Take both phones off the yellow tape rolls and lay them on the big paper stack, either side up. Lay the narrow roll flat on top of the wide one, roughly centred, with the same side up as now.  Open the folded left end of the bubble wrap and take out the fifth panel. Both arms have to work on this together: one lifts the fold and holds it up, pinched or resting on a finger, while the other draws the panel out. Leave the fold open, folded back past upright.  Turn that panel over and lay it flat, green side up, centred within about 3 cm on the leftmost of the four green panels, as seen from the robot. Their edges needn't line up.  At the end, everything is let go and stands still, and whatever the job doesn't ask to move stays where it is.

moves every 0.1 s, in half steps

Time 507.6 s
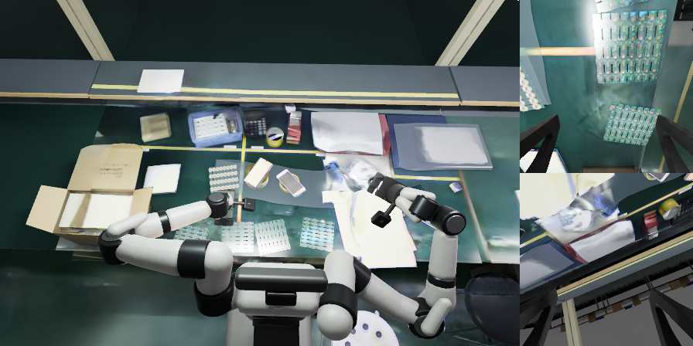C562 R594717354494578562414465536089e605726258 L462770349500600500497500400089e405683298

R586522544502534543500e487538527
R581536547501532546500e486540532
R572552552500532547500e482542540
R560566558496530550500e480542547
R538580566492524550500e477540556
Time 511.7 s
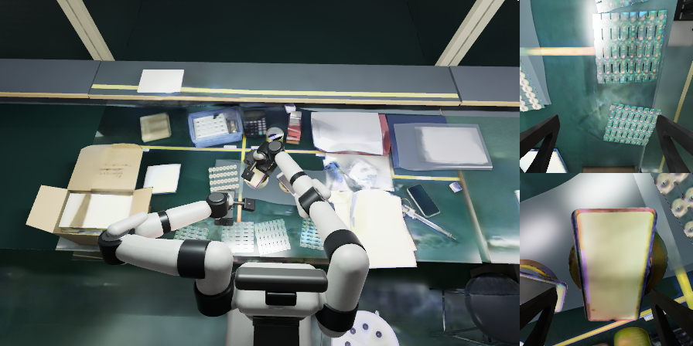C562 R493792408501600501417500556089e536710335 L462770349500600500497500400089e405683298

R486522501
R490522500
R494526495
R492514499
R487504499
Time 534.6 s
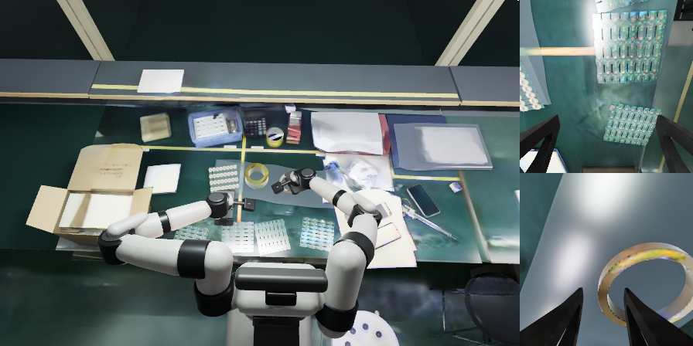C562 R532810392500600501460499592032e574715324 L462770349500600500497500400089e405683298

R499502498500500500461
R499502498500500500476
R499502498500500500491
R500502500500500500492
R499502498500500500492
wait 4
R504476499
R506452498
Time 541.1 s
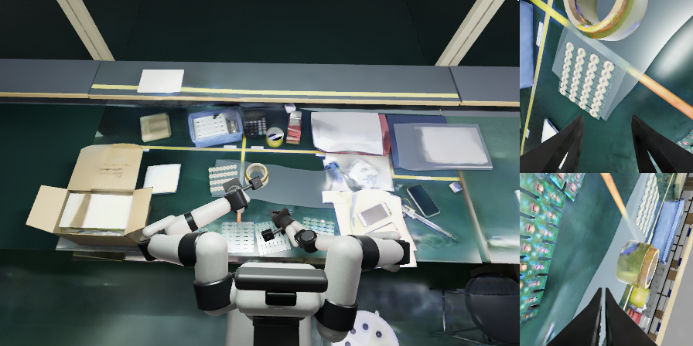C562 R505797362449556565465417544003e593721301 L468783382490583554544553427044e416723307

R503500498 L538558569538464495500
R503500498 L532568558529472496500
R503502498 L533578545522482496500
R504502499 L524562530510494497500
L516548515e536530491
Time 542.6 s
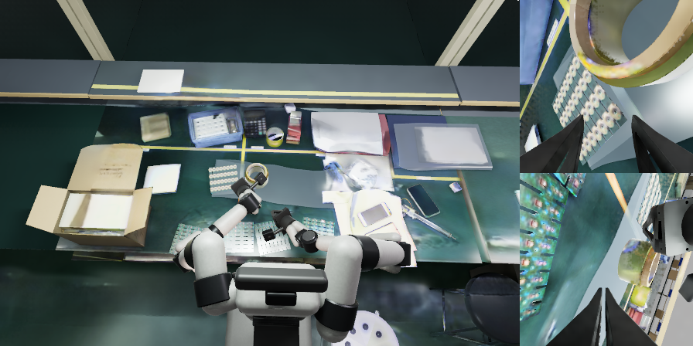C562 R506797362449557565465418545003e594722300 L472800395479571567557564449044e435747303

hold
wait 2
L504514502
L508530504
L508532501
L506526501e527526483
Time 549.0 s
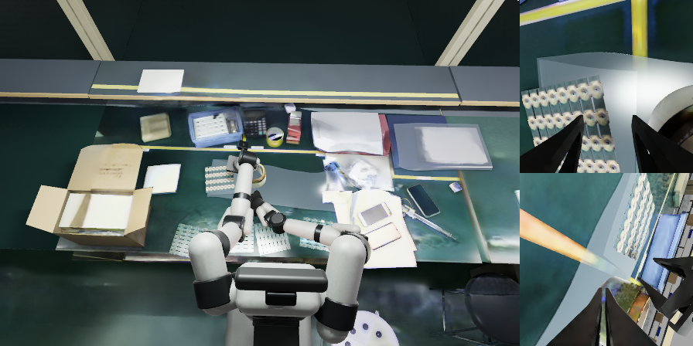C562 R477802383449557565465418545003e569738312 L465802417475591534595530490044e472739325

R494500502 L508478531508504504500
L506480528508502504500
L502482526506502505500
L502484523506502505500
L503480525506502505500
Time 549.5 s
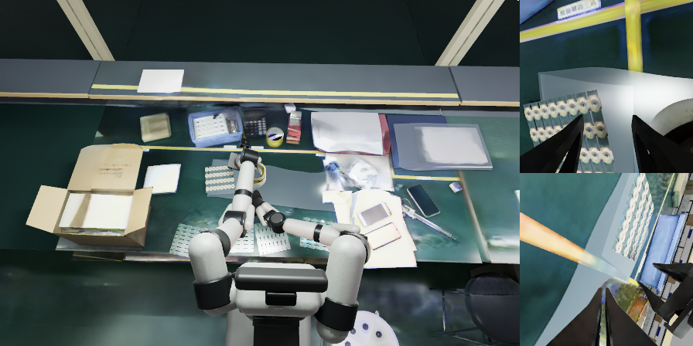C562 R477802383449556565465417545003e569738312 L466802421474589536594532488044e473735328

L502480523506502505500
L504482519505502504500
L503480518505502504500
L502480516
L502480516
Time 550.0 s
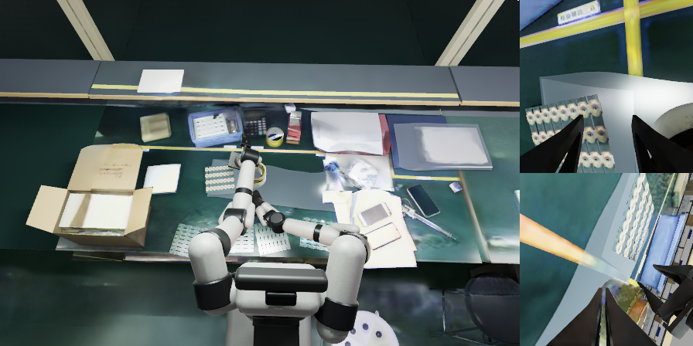C562 R477802383449557565465418545003e568738312 L466802422473589537593533486044e474733329

L502482513
L502480513
L501484512
L500488507
L499490506
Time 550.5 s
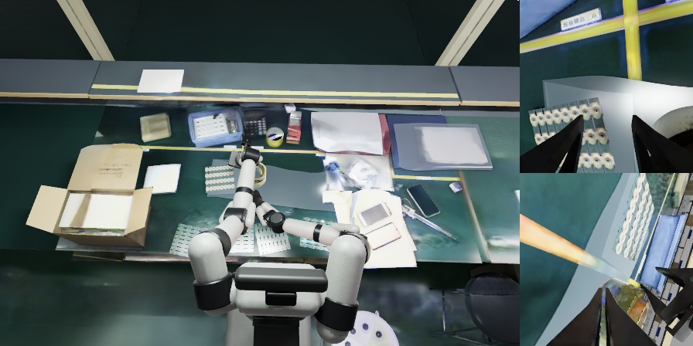C562 R477802383449557565465418545003e568738312 L466800423473588539593534487044e474733329

L498498501
hold
hold
hold
R483504507500510500537 L496484491501498504500
R465506513502520499537 L490466480501498512500
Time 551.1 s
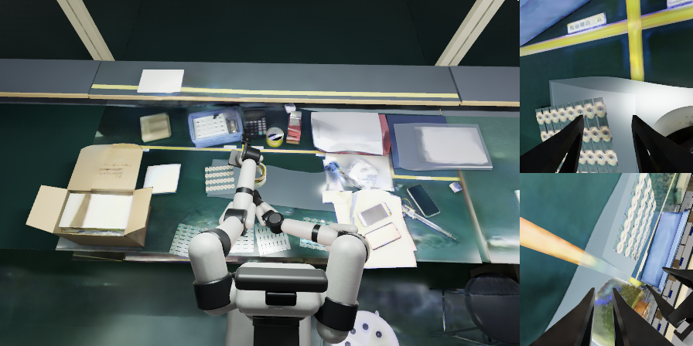C562 R475803384453557567466418546025e565739312 L467796423471587540592537488044e474734328

R441506513501528502524 L487464475501498514500
R432502515500532503506 L482476471501498514500
R442508512498528504500 L482492479499498508500
R452510512500522503500 L490502490
R480514510501514502500 L495504496
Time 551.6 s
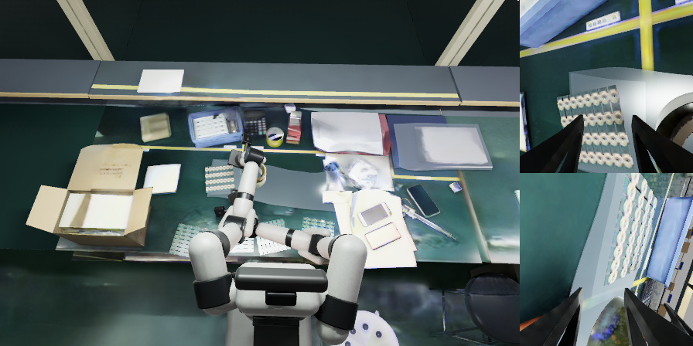C562 R463807388468557576477418552039e546746311 L465791420464584541589543489044e473739325

R494514502 L498504497e512502496
R501508502 L499504496e512504496
R506508501 L506506495
R506506501 L505506496
R506506501 L499498498
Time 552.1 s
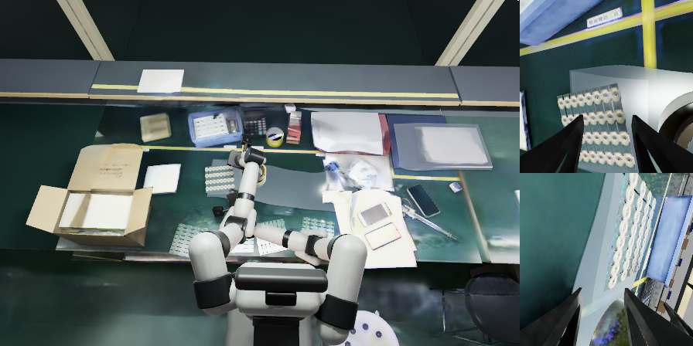C562 R462807388469556577479417552039e543747310 L464791419464584540589544489044e474740324

R507506500
R507506500
R504506499
R504504499
R504504499
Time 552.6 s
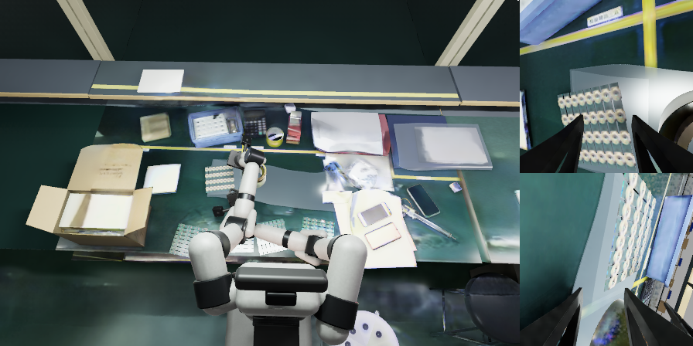C562 R462807388469556577479417552039e543747310 L464791419464584540589544489044e474740324

R504504499
R504504499
R503504500
R505502506
R505498511
R506500515
R506502515
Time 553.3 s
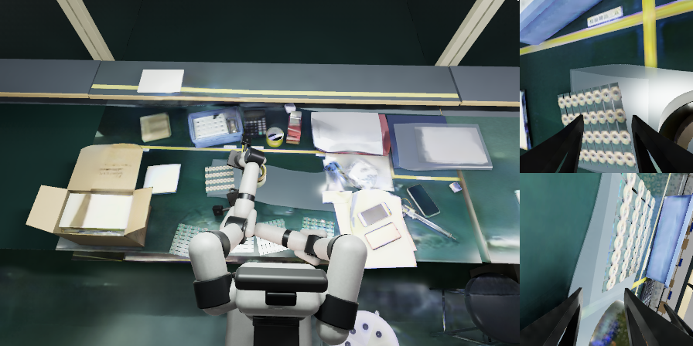C562 R462807389468556577479417552039e543747311 L464791419464584540589544489044e474740324

R507502517
R508502514
R507502517
R507502517
R508502511
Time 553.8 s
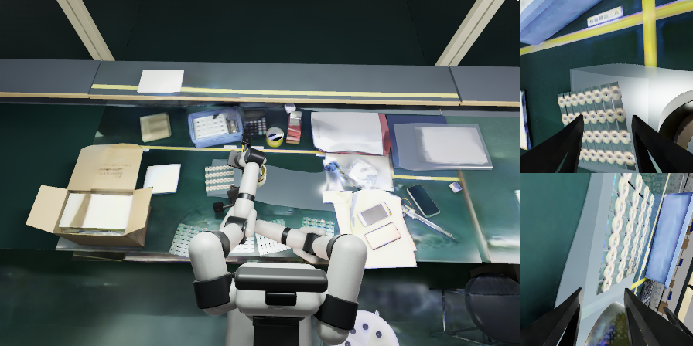C562 R462807392468556577479417552039e542746312 L464791419464584540589544489044e474740324

R507502507
R506502505
R508500504
R508502504
R508502504
R508502504
R507502503
hold
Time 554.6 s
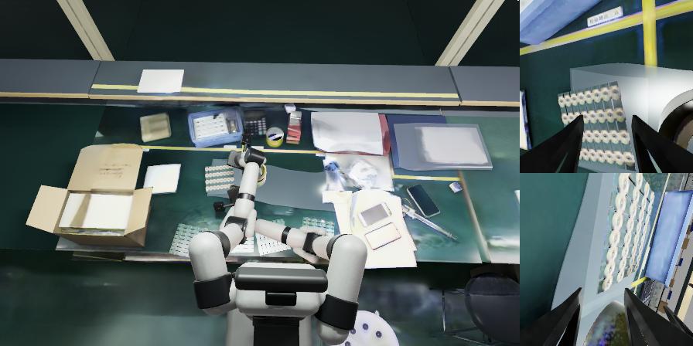C562 R463807393469556577479417552039e542746312 L464791419464584540589544489044e474740324

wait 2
R501500504
R501500509
R502500513
R501502509
R499502506
hold
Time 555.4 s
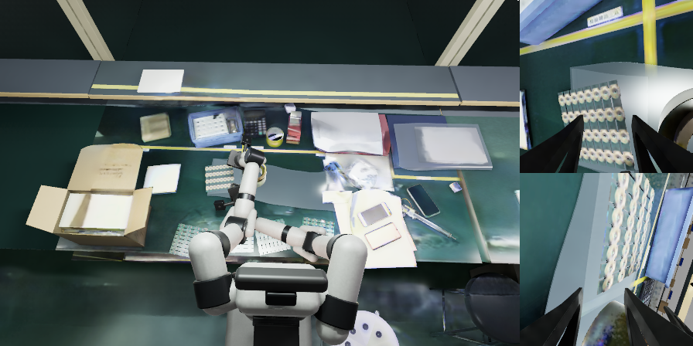C562 R463807395469556577479417552040e541745313 L464791419464584540589544489044e474740324

hold
hold
hold
R499500496 L478506501502500499500
R497500490 L458512503503500498500
R497498485 L424522504504502495500
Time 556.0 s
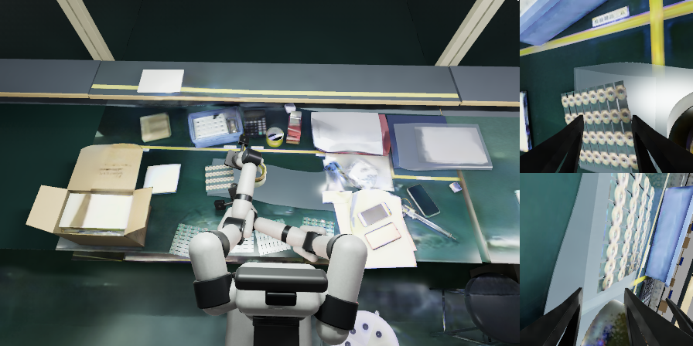C562 R464807395469556577479417552040e542745313 L460792420465584541590542489044e471741323

R495498484 L405530502504502492500
R495500486 L391530503505502494500
R493500490 L395528505507502493500
R493502490 L399526504507504493500
R493500490 L399526504507504493500
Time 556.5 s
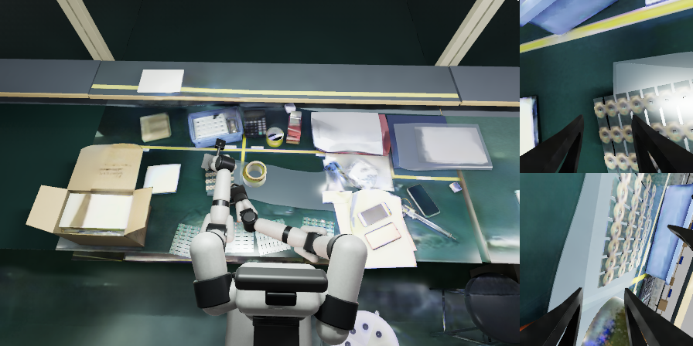C562 R464807394470556577479417552040e542745312 L435799421472584546592537488044e456744320

R491500491 L424536504505502494500
R493500490 L447544502
R491500491 L484542502
R493500493 L501528504
R494500495 L504516509
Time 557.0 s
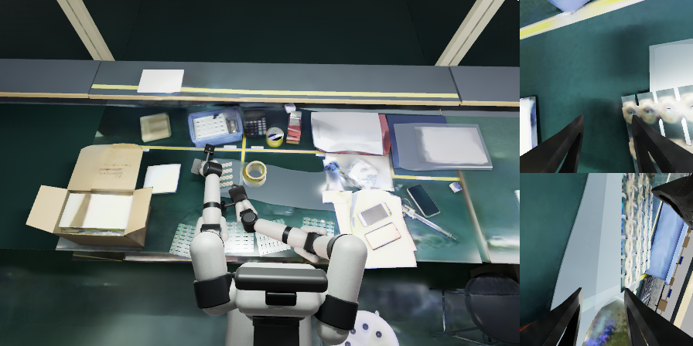C562 R464807394470556577479417552040e542746312 L425808421473584547593536488044e452744320

R495500496 L504520505
R495500496 L504514502
R496500498 L505512496
L505512494
L505512494
L505512494
L504512495
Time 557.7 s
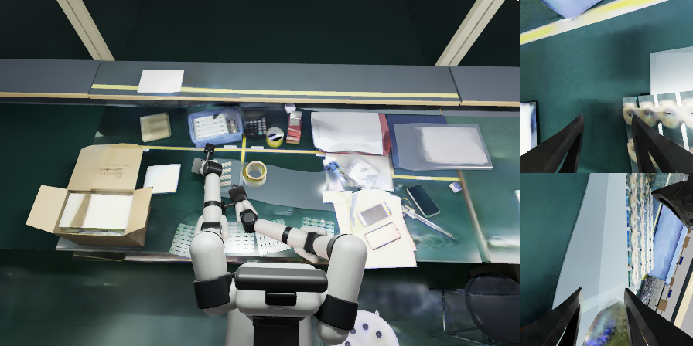C562 R464807393470556577479417552040e543746312 L425808422473583548593536489044e453743321

L504512495
L505512494
L504512495
L504510495
L505512494
L505510494
R505494489 L505512494
R510488480 L503510493
R515482487502502499526 L504510495
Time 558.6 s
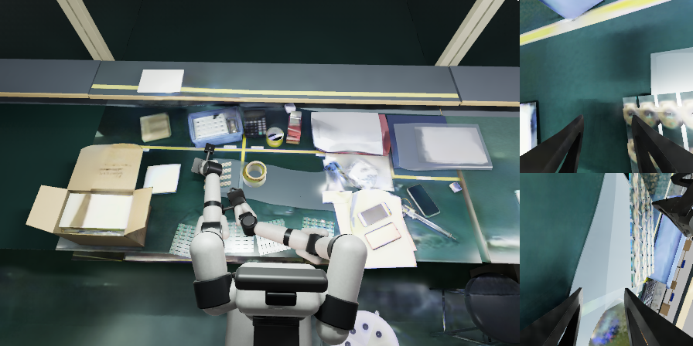C562 R463806389468557576479418553045e544746311 L425808422473583549592536489044e453743321

R522474504503506498526 L504510495
R512476516502506499516 L505512494
R508480529504508499500 L505510494
R502482543504506499500 L504510495
R497482554506504501500 L504510495
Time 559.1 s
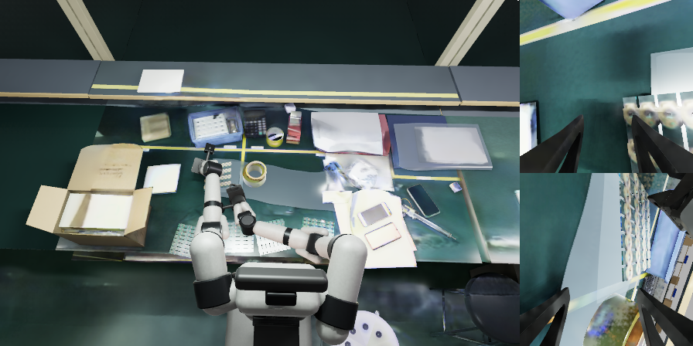C562 R463804391471558576480419555065e544745312 L425808422473583549592536489044e453743321

R497484557 L505512494
R494480556 L505512494
R496470545 L505512494
R499458533506502501500 L505512494
R500464520506506501483 L505494494
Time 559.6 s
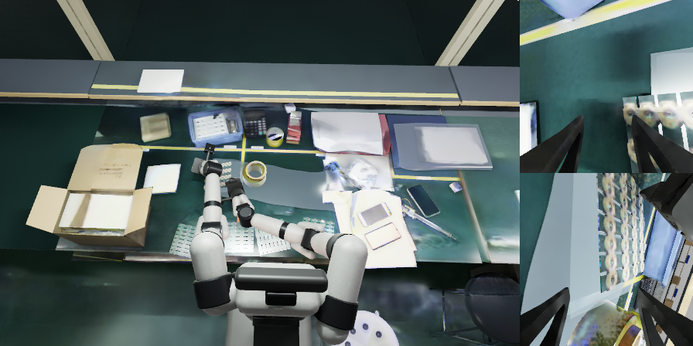C562 R462802397472559576480419555061e540743315 L425808422473583548593536489044e453743321

R502472513507510500483 L505478494
R503482510506506501491 L523460501498500504500
R499484508 L534442513499498513500
R505484514 L529450516501498512500
R503482515 L539450519502500513500
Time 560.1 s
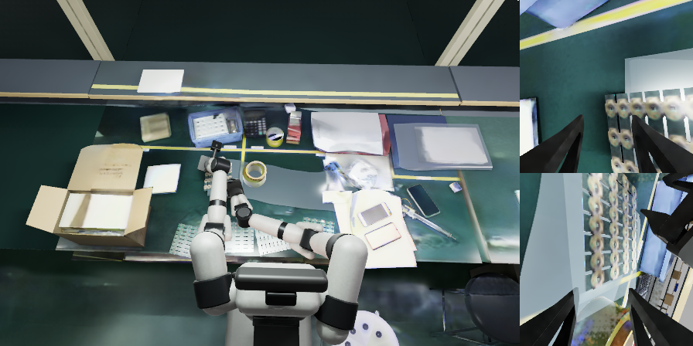C562 R461801397474558577482419556047e539743315 L433802421470584545591539488044e456743321

R503484515 L543446518500498517500
R505486514 L549448519502498516500
R504488512 L560452518502500513500
R503490510 L560464508500498510500
R503492508 L564472506499498508500
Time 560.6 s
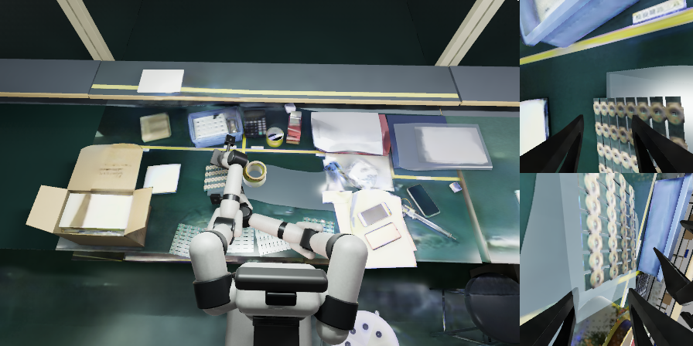C562 R462800398474558578482418555047e539743315 L446794423461581544587548490044e465740324

R502494506 L562474507500500507500
R502498503 L556472509503500508500
R501498502 L545474507502500506500
L535480504
L524480505502500506500
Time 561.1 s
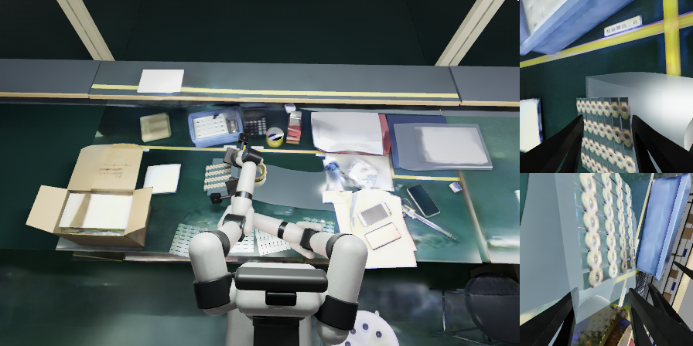C562 R462799398474557578483418554047e539743315 L459791423458580544586551489044e473738326

L518486504502500506500
L516492501
L511492502
L508490504
L507494503e522496499
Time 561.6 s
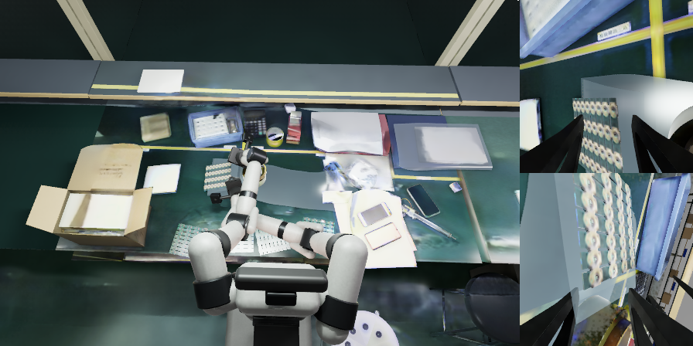C562 R462799398474557578483418554047e539743315 L463790423457579544585552489044e476737326

L506494501e523498498
L511496502
L511496505
L503490508
L497490507
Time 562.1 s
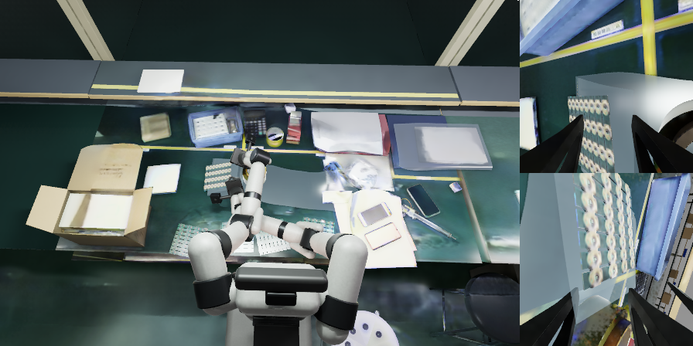C562 R462799398474557578483418554047e539743315 L466791422458580543585551489044e479737325

L495490506
L493490507
L493490507
L494490505
L495492504
L495494504
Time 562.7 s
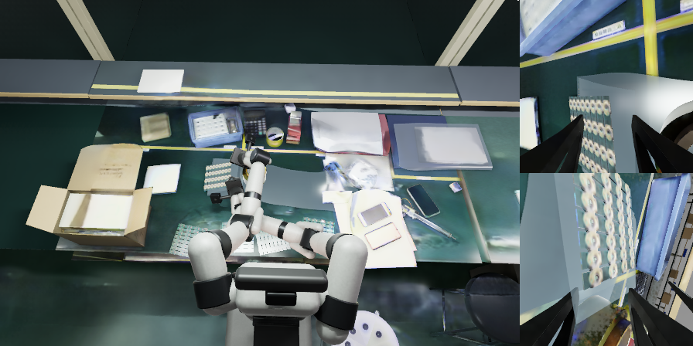C562 R462799398474557578483418554047e539743315 L466790423457579544585552489044e479737325

L498494504
L498496501
L500496503
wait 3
R497496500505500494500
R493490497512500489500
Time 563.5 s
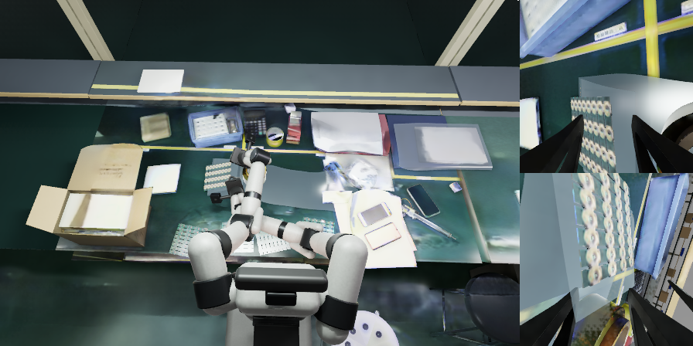C562 R462798398476555580481417552047e538743315 L465790423457579544585552489044e479737325

R484482495517500485500
R480480492521502482500
R478478494523502481500
R477476492521500482500
R480482492516500488500
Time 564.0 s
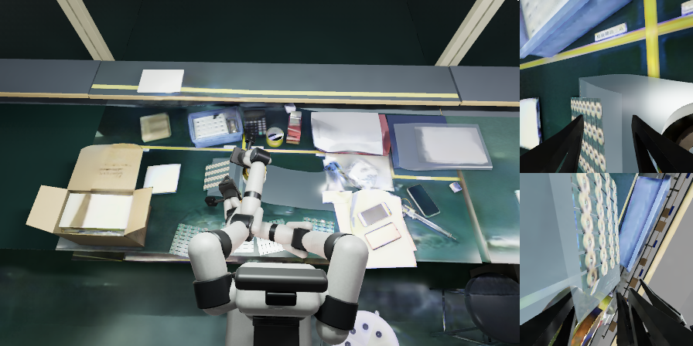C562 R458793397484543589467413536047e531741315 L465790423457579544584552489044e479737325

R485488493511500492500 Le512498499
R492496496506500495500 L490506500e509500499
R495500496 L490514500
L482522496
L479516498
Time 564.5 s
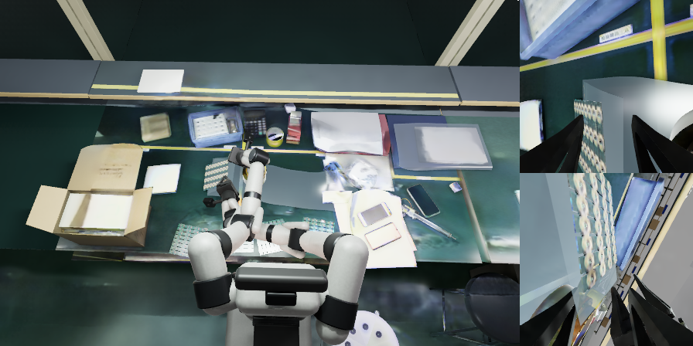C562 R457792397485540591465412533047e529740315 L463790424456578545584553490044e480737325

L483514497
L484512499
L486510498
L484508499
L489504498
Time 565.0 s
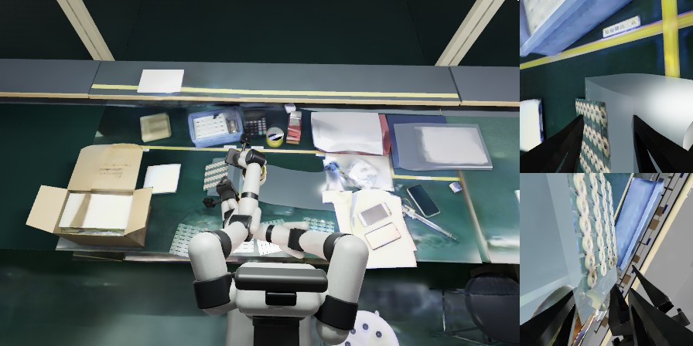C562 R457792397485540591465412533047e528740315 L459792424456578544584553489044e478738325

R499506498 L493502500
R500510497 L496504498
R500512497
R498508501
R498504501
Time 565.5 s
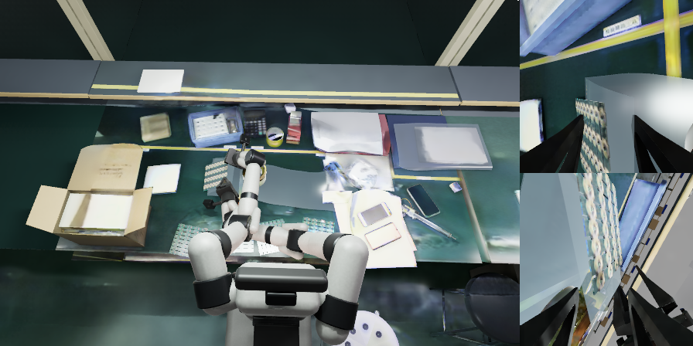C562 R457794396486539591464412532047e527741314 L459793424456578544584553489044e478738325

hold
hold
hold
R492514506501500494491
R484528509502500489491
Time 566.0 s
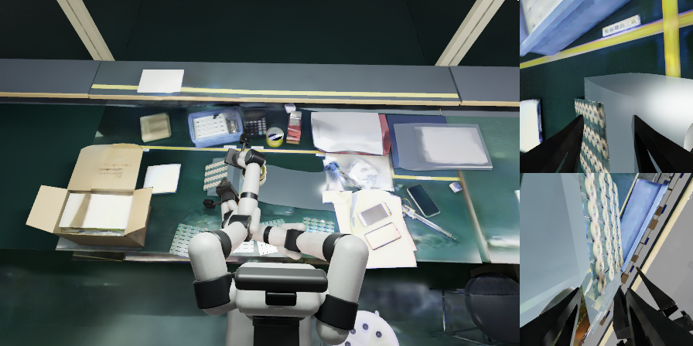C562 R456796397487539591461413532041e524740314 L459793424457579544584553489044e478738325

R476534508501500492491
R469526505500500497500
R470518502
R466516497
R483520493e495546466
